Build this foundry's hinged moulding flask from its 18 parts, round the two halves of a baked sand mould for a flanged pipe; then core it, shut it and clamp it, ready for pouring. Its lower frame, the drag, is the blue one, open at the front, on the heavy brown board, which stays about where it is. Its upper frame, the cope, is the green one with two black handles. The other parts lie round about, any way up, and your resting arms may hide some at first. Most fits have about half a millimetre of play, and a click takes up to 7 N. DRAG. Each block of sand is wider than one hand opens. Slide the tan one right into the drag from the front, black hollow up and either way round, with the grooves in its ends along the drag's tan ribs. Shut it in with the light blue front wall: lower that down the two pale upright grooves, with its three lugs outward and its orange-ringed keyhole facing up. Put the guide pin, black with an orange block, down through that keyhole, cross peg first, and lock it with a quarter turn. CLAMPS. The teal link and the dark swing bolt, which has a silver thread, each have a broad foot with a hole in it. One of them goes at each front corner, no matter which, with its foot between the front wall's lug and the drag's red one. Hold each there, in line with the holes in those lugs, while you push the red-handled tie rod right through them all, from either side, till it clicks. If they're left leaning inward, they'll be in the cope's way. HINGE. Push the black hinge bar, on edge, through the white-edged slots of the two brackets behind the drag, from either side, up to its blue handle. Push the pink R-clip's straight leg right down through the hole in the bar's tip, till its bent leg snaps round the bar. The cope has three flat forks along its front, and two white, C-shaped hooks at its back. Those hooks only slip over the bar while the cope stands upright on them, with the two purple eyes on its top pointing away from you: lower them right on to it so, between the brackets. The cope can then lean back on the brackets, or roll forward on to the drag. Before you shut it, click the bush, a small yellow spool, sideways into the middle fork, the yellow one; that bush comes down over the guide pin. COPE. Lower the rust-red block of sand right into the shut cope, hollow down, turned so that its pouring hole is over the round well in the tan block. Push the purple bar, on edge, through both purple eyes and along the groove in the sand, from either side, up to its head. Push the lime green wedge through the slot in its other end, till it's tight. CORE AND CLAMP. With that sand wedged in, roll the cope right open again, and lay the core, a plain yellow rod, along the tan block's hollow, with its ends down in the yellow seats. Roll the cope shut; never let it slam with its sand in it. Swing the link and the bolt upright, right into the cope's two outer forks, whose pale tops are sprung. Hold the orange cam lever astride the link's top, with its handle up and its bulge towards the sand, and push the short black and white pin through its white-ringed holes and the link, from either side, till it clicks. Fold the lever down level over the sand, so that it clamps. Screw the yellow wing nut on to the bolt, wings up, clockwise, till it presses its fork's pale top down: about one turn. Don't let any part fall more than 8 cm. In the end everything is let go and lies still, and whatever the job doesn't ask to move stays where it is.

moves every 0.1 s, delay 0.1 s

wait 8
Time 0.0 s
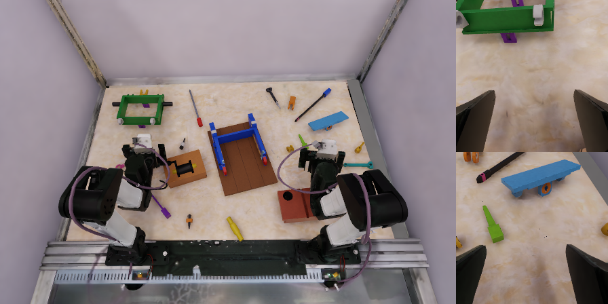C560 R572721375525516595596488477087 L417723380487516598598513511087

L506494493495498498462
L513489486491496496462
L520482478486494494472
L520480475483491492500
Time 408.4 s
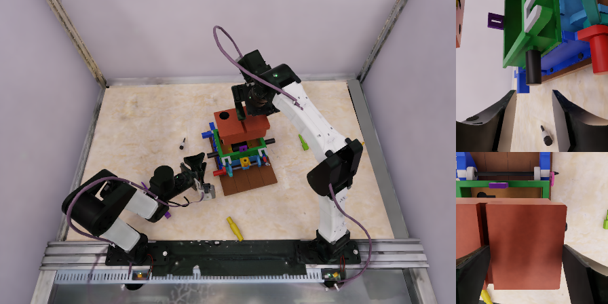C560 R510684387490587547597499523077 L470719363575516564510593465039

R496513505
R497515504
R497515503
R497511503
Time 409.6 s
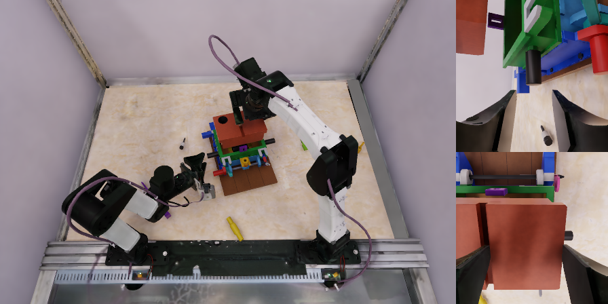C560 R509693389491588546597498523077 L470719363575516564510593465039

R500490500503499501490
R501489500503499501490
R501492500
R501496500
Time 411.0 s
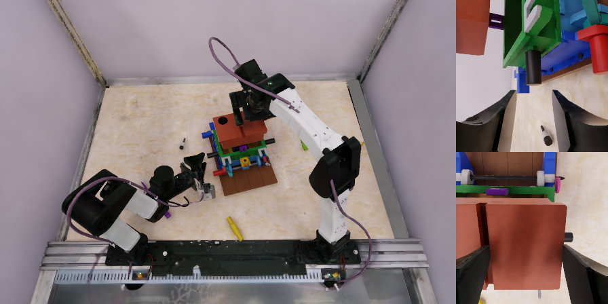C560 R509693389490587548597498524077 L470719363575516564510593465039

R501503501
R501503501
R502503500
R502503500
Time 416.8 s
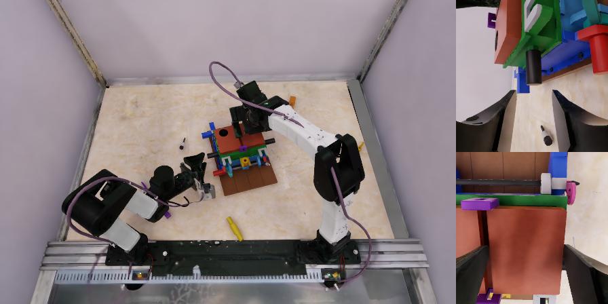C560 R508711390487585550597500524081 L470719363575516564510593465039

R501501496
R502501497
R503496495
R503491493
R504480489
R505468486
R505469487
R502470491
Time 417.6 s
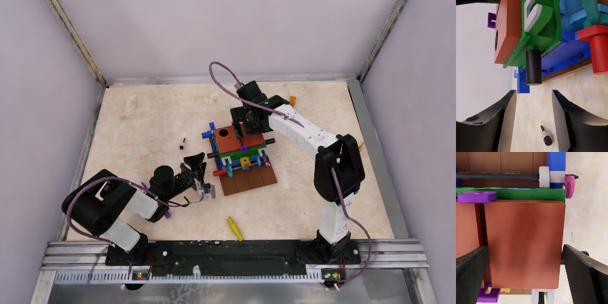C560 R509710388489587548597499524081 L470719363575516564510593465039

R500475496
R500478498503501501500
R499478500503501501500
R499478501504501501500
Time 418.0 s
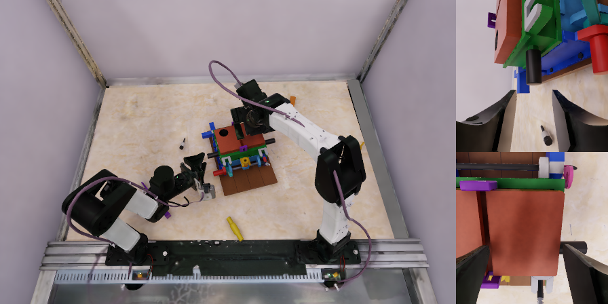C560 R510709386490588546597498525081 L470719363575516564510593465039

R498480502504501502500
R498487501503501502500
R498493500
hold
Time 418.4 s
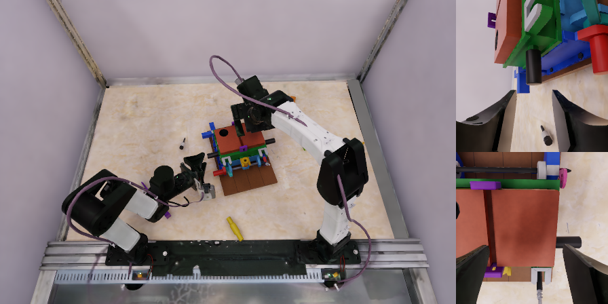C560 R510703386489586549597498524081 L470719363575516564510593465039

R499503501
R499503501
R499503501
R499503501
R499503501
R499503501
R499503501
R499503501
R499503501
R499503501 L491497502493497499500
R499503501 L482494504486494499500
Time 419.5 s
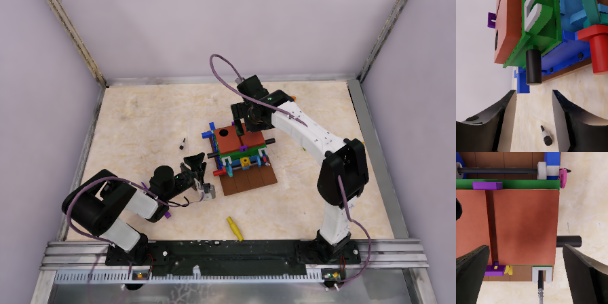C560 R510703386489586550597499524081 L470719363575517564510593464039

R499503501 L474491506480492499500
R499503501 L473491506476492498500
R499502501 L475501503470494499500
R500502501 L475513497465496500500
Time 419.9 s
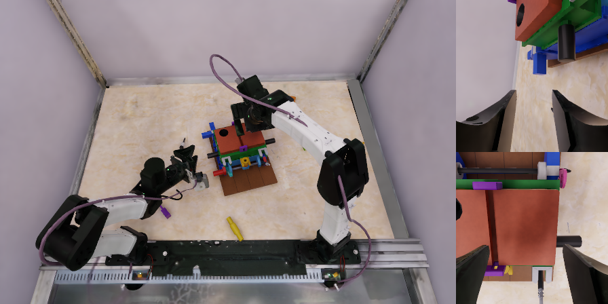C560 R510703386489586550597499524081 L460710367568521570517589457039

R499502501 L475516494463496500500
L475512492464496499500
R490493492502498501460 L479508490467497498500
R480485482504496502460 L483505488470497497500
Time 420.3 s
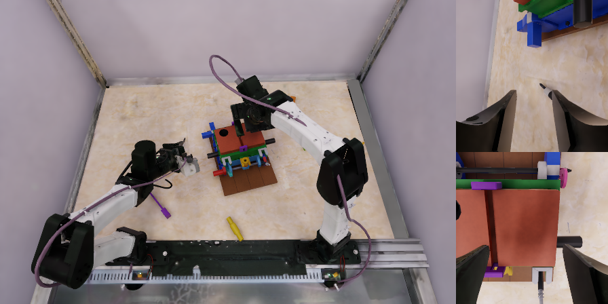C560 R510703386490586549597498524075 L451710370562538568520577439039

R473480476505495503470 L487504487473498497500
R470480470507494503500 L488502488474498496500
R472480469508495504500 L487501490475498496500
R477482469509497504500 L486501490476498496500
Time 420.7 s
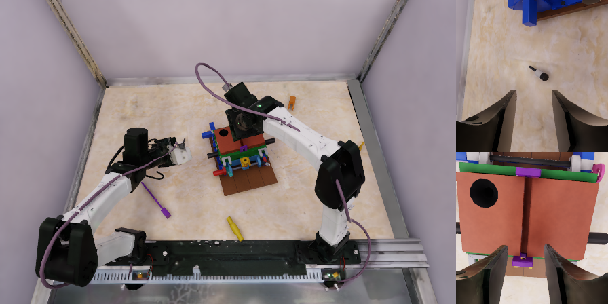C560 R498701378483585550595499532040 L444709370558552562525561425039

R476489469509497505500 L487500490477498496500
R475495470509497505500 L488498489477498495500
R476498472509497505500 L489497490478498495500
R474499474509497505500 L488495490478498495500
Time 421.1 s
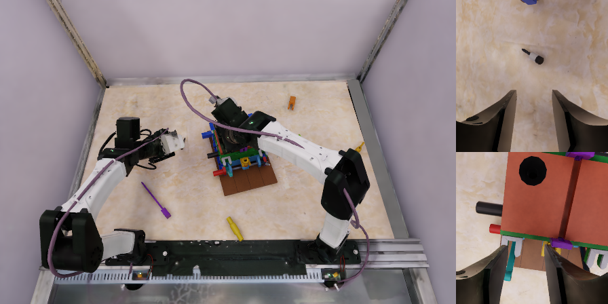C560 R490701368478582553592500538040 L439708371555561557530549418039

R473499475509498505500 L488495489478498496500
R474498476510498506500 L489495489478498496500
R473498475510498506500 L489494488479498495500
R474499474510498506500 L489494487478498495500
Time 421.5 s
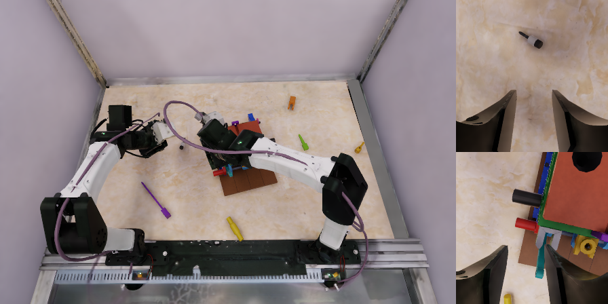C560 R480704358472578555589500545040 L432706373552569549536534413039

R474498476509498506500 L489493487479498495500
R474499476509498507500 L489492488479498495500
R474501477509498506500 L489492487479498494500
R475505477509498505500 L490492486479497494500
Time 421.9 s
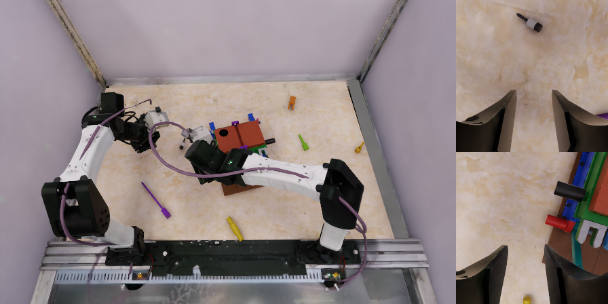C560 R470706348465573558586501551040 L426704374550576541541521411039

R473507476509498505500 L496494485483499494500
R472512476508498504500 L503496483488500494500
R474517477507498503500 L508496483491502495500
R474519477507498502500 L509495486494502495500
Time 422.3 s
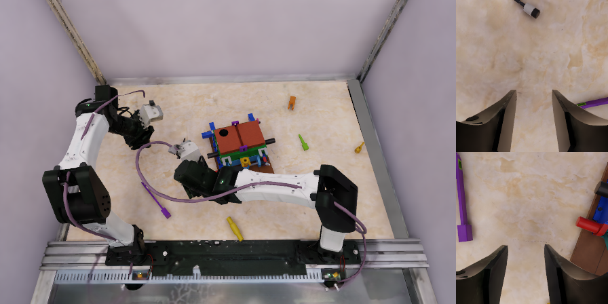C560 R460707338457567560583503556040 L422703374550580533544509411039

R474519477508498503500 L508494489495502495500
R475518478508498503500 L508494491497502495500
R475521479508498503500 L507495493497502496500
R477523480507499503500 L506497495498501497500
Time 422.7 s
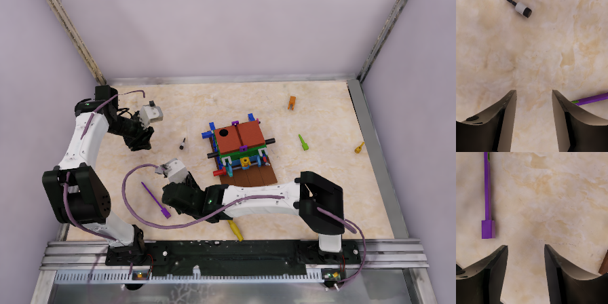C560 R450712329451563561579501562040 L423703372551580530544506410039

R479524483507499503500 L504498497
R487517489506500502500 L502499499
R490515493505500502500
R493513496505501502500
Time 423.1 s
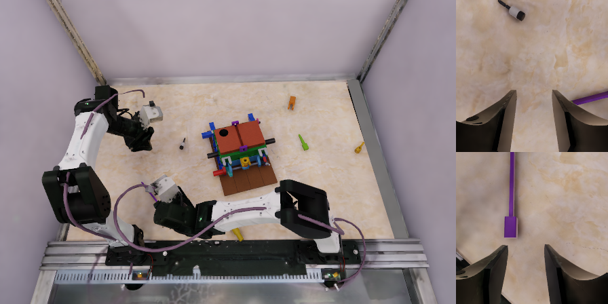C560 R443719322447559561576501565040 L424702370553580528543503410039

R494514497505501502500
R496517496505500500500
R499515496504500499500
R501513498504500499500
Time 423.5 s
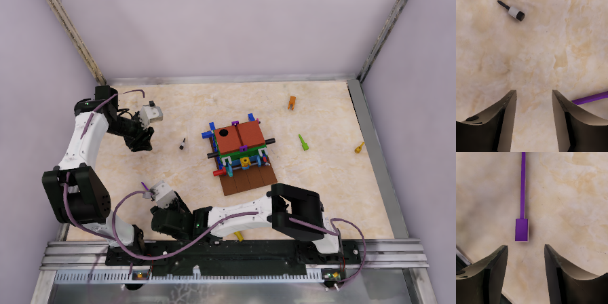C560 R439723319445556562576502566040 L424702370553580528543503410039

R502511499504501499500
R502511499504501499500
R502512498504500498500
R503512498504500498500
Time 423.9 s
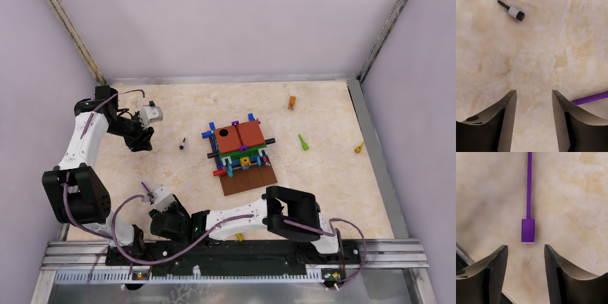C560 R437724318444555562575502566040 L424702370553580528543503410039

R504510500503500498500
R506507502503501498500
R507506503503501497500
R508506503503501497500
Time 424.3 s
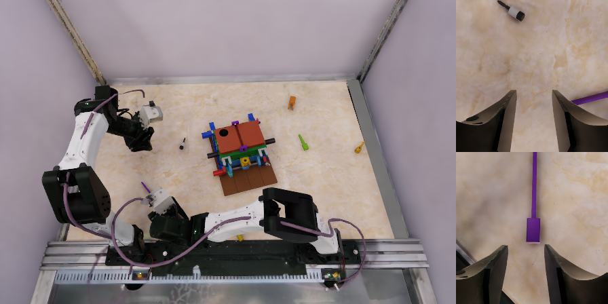C560 R436725317443554562575503566040 L424702370553580528543503410039

R508506503503501497500
R508506503503501497500
R507506502503500497500
R505504502502500498500
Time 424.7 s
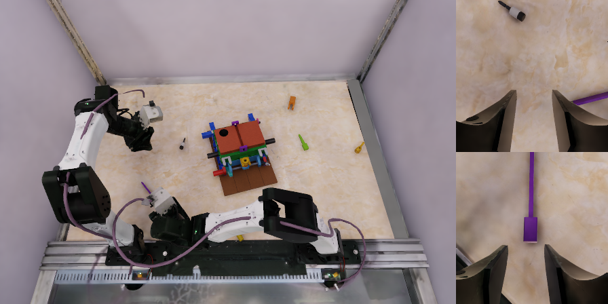C560 R438726318445554563576501566040 L424702371553580529543504410039

R502501501
hold
hold
hold
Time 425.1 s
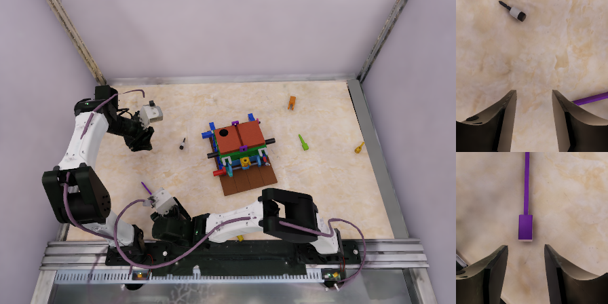C560 R438727318445554564575499566040 L424702371553580529543504410039

hold
R496507504502501502500
R492512507503501504500
R490517510504502505500
R492516510503502504500
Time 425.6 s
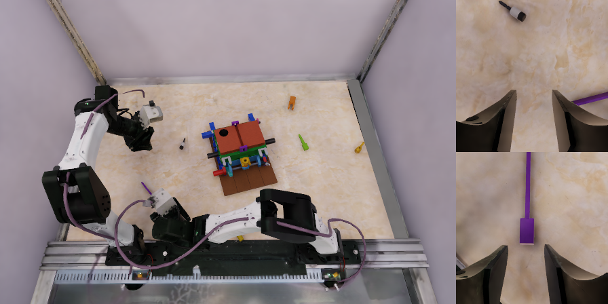C560 R437729319444552565576499565040 L424702371553580529543504410039

R492511511502501504500
R492504511502501505500
R492502511501501505500
R494504511501501503500
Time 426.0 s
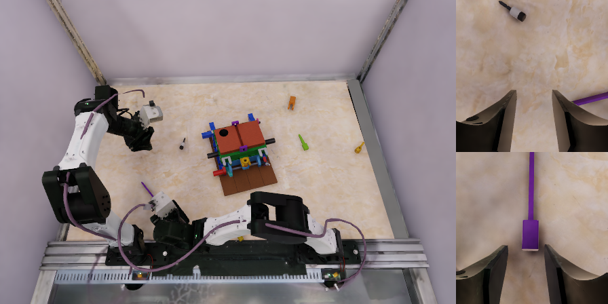C560 R435733319443549566575500566040 L424702371553580529543504410039

R496506511
R497507512
R496506513
R496503511
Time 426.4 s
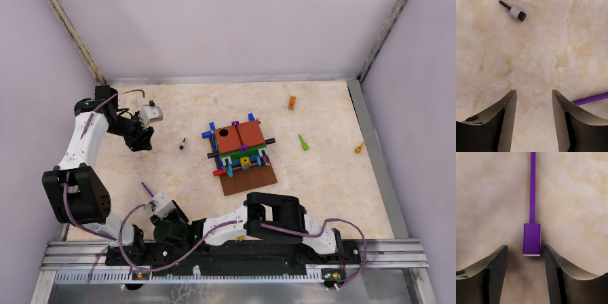C560 R434735320442548566575500566040 L424702371553580529543504410039

R496501510
R495498508
R496498507
R496498507
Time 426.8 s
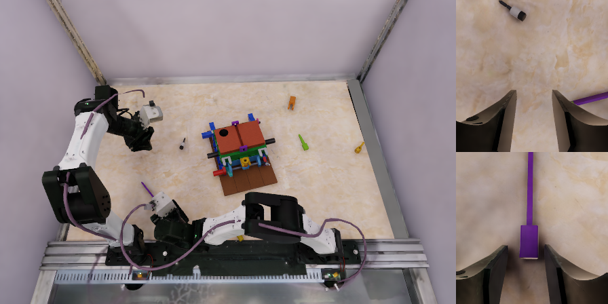C560 R434736321443547567576499565040 L424702371553580529543504410039

R496498507
R496498506
R496498504
R496498500
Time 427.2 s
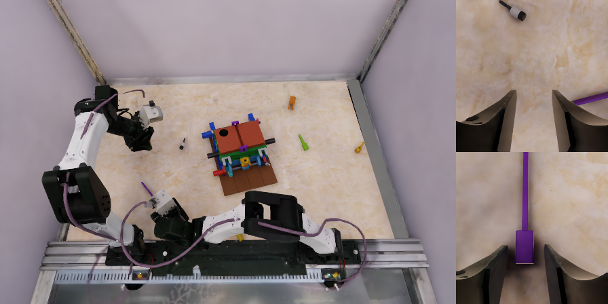C560 R434736323443547568577500564040 L424702371553580529543504410039

R497498498
R498499497
R499499498
R499499498
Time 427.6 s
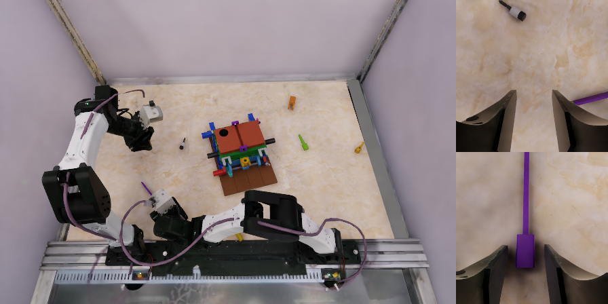C560 R433736323443547567576501565040 L424702371553580529543504410039

hold
R500499499500500500460
R501500499500500500460
R501501500500501500474
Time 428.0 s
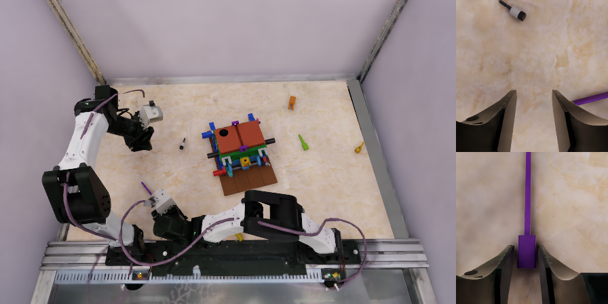C560 R433736323442547567576501565022 L424702371553580529543504410039

R501501500500501500483
R501501500500501500483
R501501500500501500483
R502494501
R502488501
R502477500
R502466500
R502467500
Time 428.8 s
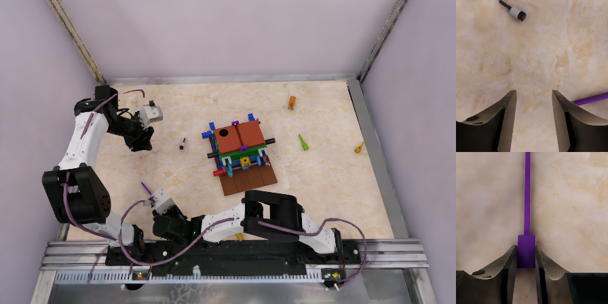C560 R433735323443548567576500565018 L424702371553580529543504410039

R501469500
R499472501500501503490
R499475500500501504490
R498475500501501504490
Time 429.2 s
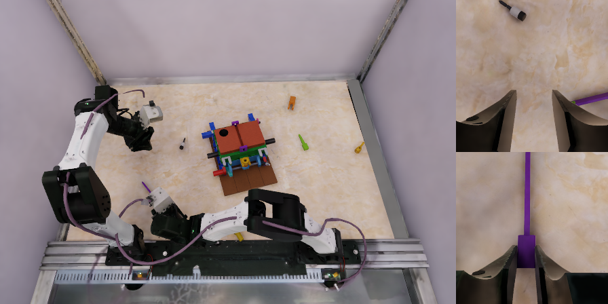C560 R434734323445550567576498565018 L424702371553580529543504410039

R497474500501501505490
R496475501501501506490
R497481501501501505490
R498490500500501503490
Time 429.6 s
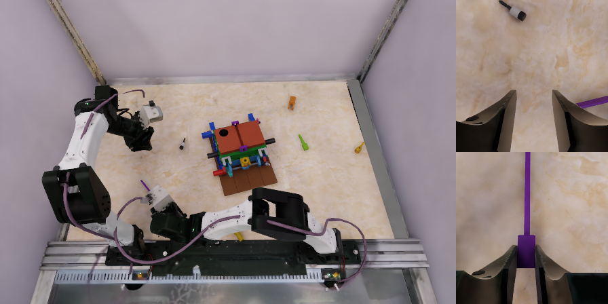C560 R434729323443548567576499565018 L424702371553580529543504410039

hold
R500504499
R500505499
R500505499
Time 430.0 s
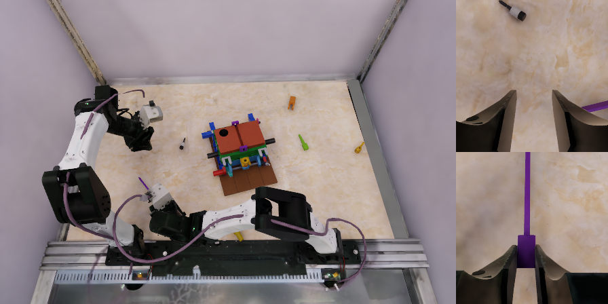C560 R433726324443547567577501564018 L424702371553580529543504410039

R500505499
R500505499
R500505499
R500505499
R500504500
R500504500
R500504500
R510493500500501499490
R520481500500503499490
R530471500500504499490
R541465500501506499490
R547461501501507500490
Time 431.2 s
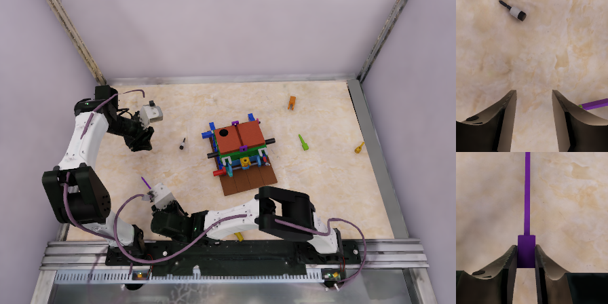C560 R437723323445548568578501563018 L424702371553580529543504410039

R549467502501508500490
R554479502500509498490 L511501496501503496500
R557488502500509496490 L522501492502507492500
R559493501500509495490 L532501489504510489500
